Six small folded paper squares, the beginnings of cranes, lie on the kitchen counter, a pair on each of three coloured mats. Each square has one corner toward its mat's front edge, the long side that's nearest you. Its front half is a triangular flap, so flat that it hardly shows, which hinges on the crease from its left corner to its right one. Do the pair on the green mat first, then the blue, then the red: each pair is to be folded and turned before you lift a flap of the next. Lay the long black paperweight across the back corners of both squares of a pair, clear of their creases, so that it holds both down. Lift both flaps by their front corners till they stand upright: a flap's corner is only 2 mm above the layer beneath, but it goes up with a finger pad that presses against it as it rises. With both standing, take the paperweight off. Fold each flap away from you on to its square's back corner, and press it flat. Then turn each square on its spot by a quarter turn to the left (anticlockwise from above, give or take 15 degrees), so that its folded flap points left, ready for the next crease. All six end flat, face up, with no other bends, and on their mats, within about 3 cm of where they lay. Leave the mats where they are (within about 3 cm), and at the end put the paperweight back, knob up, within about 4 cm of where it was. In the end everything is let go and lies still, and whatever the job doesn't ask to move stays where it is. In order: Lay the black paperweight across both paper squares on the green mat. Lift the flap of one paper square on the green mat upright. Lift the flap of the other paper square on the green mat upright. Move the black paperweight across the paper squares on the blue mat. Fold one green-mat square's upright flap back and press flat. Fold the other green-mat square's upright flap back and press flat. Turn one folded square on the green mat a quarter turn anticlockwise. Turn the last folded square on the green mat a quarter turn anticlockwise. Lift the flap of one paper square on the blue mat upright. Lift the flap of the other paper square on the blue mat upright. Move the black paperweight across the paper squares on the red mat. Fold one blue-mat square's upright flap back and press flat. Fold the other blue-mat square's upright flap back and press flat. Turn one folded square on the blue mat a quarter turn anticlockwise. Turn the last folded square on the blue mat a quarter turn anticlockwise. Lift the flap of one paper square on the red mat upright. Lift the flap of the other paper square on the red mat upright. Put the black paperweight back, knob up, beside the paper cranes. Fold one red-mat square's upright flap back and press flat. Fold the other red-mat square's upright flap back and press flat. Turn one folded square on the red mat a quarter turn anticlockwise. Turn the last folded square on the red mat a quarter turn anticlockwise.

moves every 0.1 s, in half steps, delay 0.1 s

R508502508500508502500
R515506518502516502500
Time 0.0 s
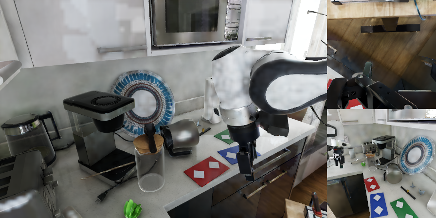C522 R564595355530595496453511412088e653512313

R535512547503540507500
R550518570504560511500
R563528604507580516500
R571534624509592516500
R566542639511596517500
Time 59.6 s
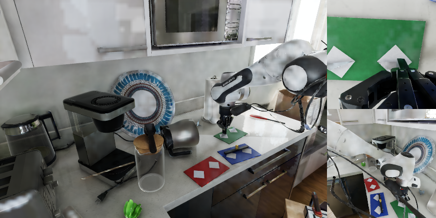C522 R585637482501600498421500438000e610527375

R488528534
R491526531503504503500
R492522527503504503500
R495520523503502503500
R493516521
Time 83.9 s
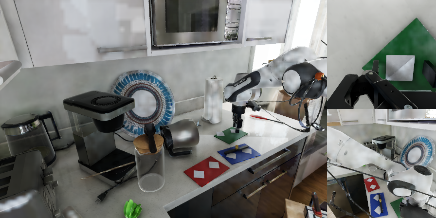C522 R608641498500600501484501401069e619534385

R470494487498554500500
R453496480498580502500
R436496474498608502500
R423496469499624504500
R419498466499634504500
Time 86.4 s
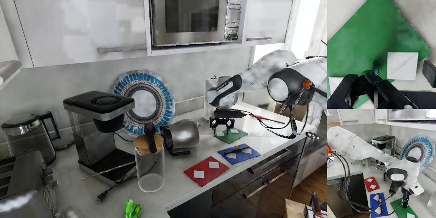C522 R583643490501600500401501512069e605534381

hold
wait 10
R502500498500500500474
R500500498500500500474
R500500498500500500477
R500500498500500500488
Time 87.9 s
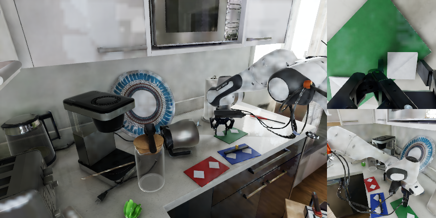C522 R582643490500600500401501512050e605534381

R502502498
R502504498
R502492500
R502482500
R505478495500470500500
R506476491500440500500
R510480482500400500500
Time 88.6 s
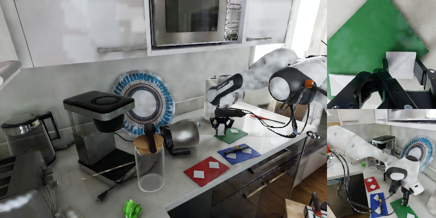C522 R583641490500600500400500506043e605533380

R513486478498374500500
R516492475498358502500
R517494477500352502500
R515500479502352502500
R515502479502354502500
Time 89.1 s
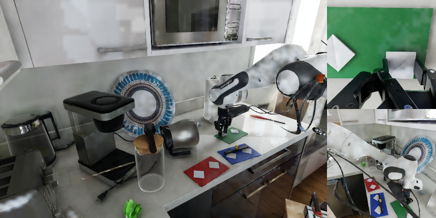C522 R585640486500600499425500434043e609530378

R510508482502380500500
R509512488502404500500
R505508495504438501500
R504502501503464503500
R503498503502480502500
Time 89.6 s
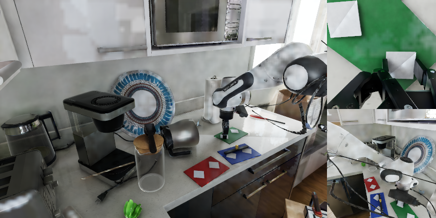C522 R586643482501600499478499402043e613528377

R503498505502488500500
R503498505502492500500
R503498505502494500500
R503498507
R503498505
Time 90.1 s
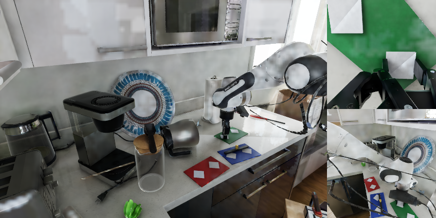C522 R586643482500600499484499401043e613527377

R501498504
hold
hold
hold
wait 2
R500498500500500500540
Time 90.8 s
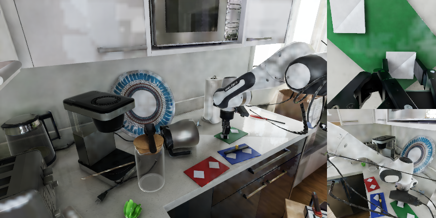C522 R586642483500600500485500401043e614527377

R500498500500500500540
R500478500500500500540
R500458500500500500532
R500436498498500500523
R504422493498500500514
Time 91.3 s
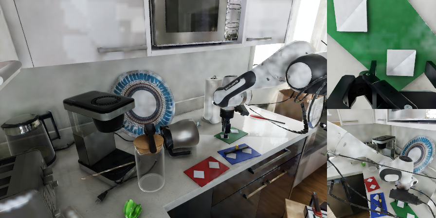C522 R586640483500600501485501401079e614526376

R515438468496488499505
R528462445498478498500
R550486400498458498500
R568500359500444498500
R577502337502436500500
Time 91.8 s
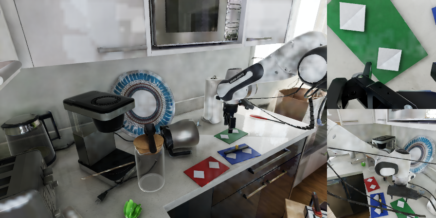C522 R590631477500600502498502400088e617520368

R579498325504434501500
R566506347505444503500
R552516374505456503500
R532542419505472503500
R518564455503484503500
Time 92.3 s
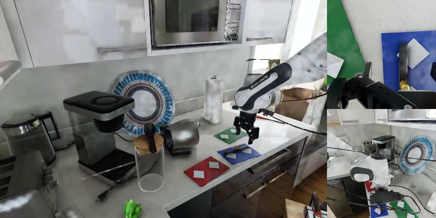C522 R602633452499600503533503406088e625511349

R508564481502494502500
R503556497
R500540510
R496530518
R496520518
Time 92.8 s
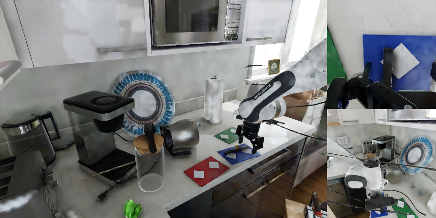C522 R603642447499600504538504407088e625511348

R497514516
R495510513
R495508513
R497506514
R497504512
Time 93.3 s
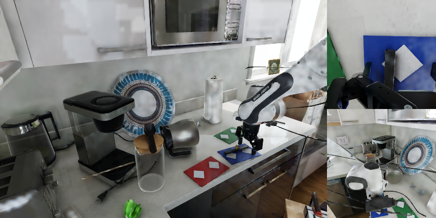C522 R603644448499600504537504407088e624511350

R498502510
R499500506
hold
hold
R499498496
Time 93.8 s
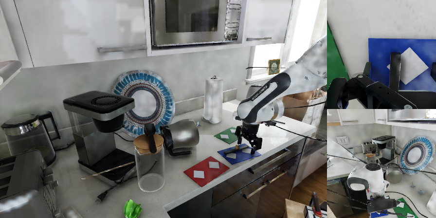C522 R603644450498600504537504407088e624512351

R499498496
R499498496
R501498496
R501498496
R501498496
R501498496
R501498496
R501498496
R501498496
R501498496
R501498496
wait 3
R500498498500500500488
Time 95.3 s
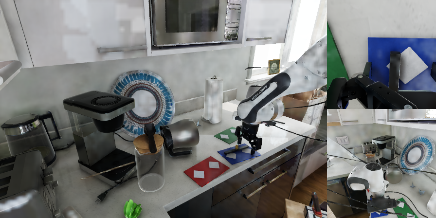C522 R603644449498600504537504407088e624512351

R500498498500500500488
R500494502502500500492
R497488503
R497482505504500501500
R496478507
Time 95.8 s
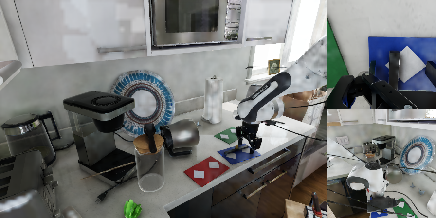C522 R603643449498600504537505407076e624512351

R497484505
R497490503
R500496502
hold
hold
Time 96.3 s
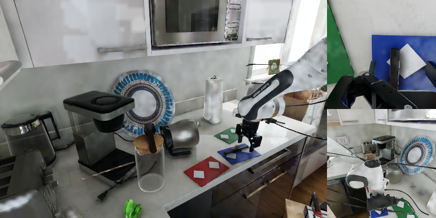C522 R603640450497600505537506407076e625511349

hold
R500504502502500500512
R500508502502500500512
R504516501500498500508
R506522499498498498500
R506522499
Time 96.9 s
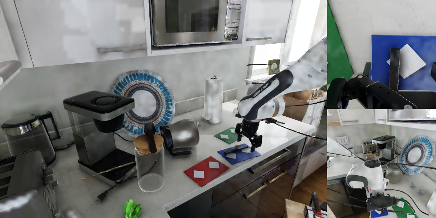C522 R603641450497600505537506407088e625511349

R504520501
R503516503
R503512503
R503510505
R503510505
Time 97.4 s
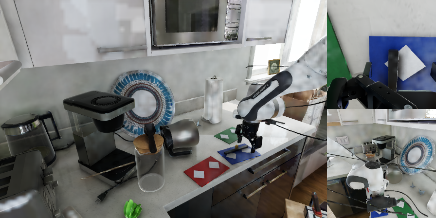C522 R603642449498600504537505407088e624511350

R503508505
R503506505
R503504507
R501502506
R501500504
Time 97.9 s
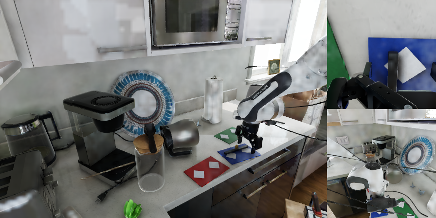C522 R603643450498600504538504408088e624512351

hold
hold
hold
R500498500500500502485
R500498500500500502485
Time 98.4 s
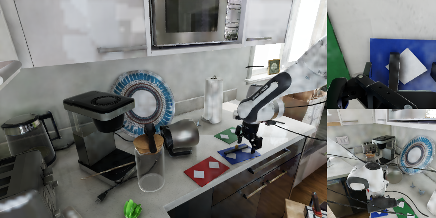C522 R603643450498600505538505408086e624512351

R497490503502500502489
R494482507503500503500
R494476511505500503500
R493470513505500503500
R494472509
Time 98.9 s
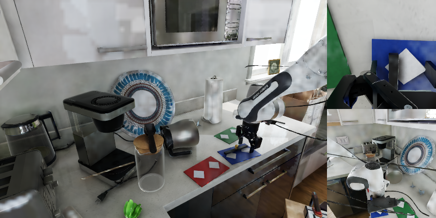C522 R603642451498600506539506408073e624512351

R495478505
R496484501
R496488499
R496490499
R496490499
R497490497
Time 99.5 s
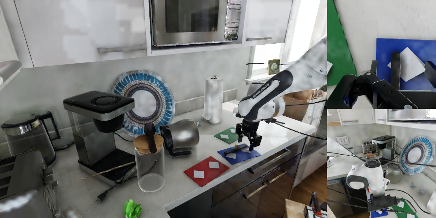C522 R603640452498600508539508408073e625511350

R497492497
R497496495
R497500495
R499502494
R499502494
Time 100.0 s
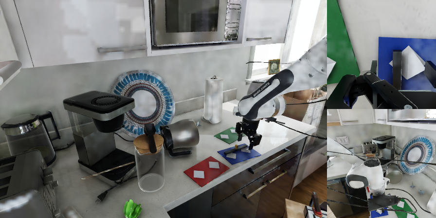C522 R603639452497600508538509408073e625511349

R501502496
hold
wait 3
R496494509506500501500
R492490517508500502500
R489486522512500503500
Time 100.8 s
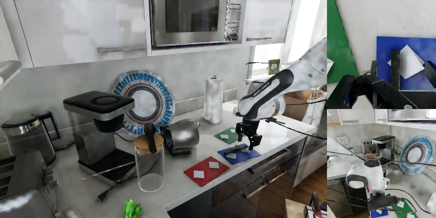C522 R603639452497600508538508408073e625511349

R488486526512500503500
R488490528514500503500
R488492528514500501500
R488494528514500501500
R488496526512500501500
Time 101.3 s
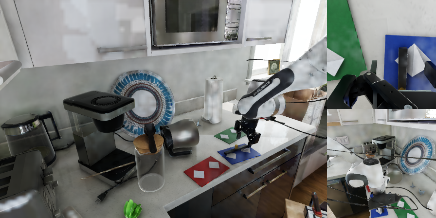C522 R601637455496599512539513409073e625511348

R491498521510500500500
R495500515508500500500
R495502513506500499500
R497504512
R498504510
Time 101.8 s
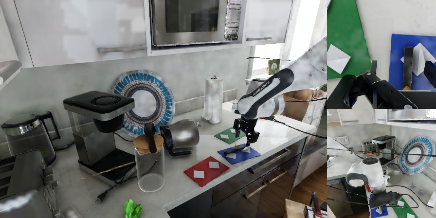C522 R600636456495599515539516409073e625511348

R498504510
R498504508
R499506504
R500508502
R502508500
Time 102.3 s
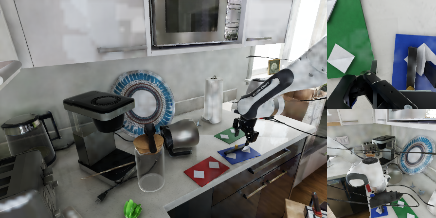C522 R600636458495598517539518410073e625511348

R502506498
hold
hold
hold
hold
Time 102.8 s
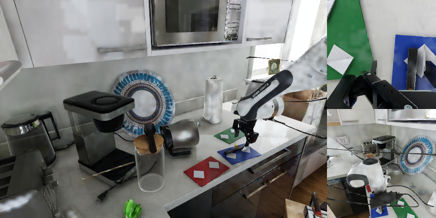C522 R600637458496598517539518410073e624511349

hold
hold
hold
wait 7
R509494475500500500515
R519492451500500500515
